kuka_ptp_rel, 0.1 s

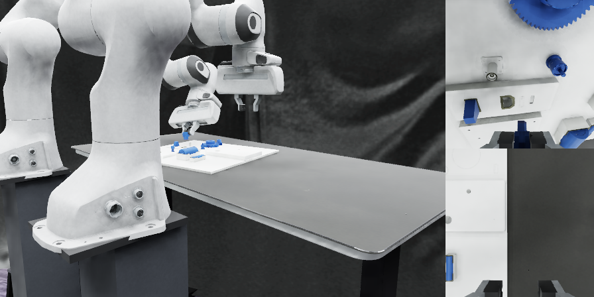R joints 9 2 7 -143 -1 146 52, 451 -122 169, 0 0 -100, 17 -99 0, 27. L joints 6 35 -8 -110 -12 108 41, 482 182 67, -59 -25 -77, 21 -96 16, 11. Camera -312 -802 235, 69 70 -18, 72 -70 0

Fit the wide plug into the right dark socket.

R: PTP_REL {A1 -0.14, A2 0.00, A3 0.15, A4 -0.02, A5 -0.02, A6 0.02, A7 0.03}
R: GRIP(28.0)
L: PTP_REL {A1 -0.08, A2 0.48, A3 0.08, A4 0.13, A5 0.21, A6 0.33, A7 -0.01}
L: GRIP(0.0)
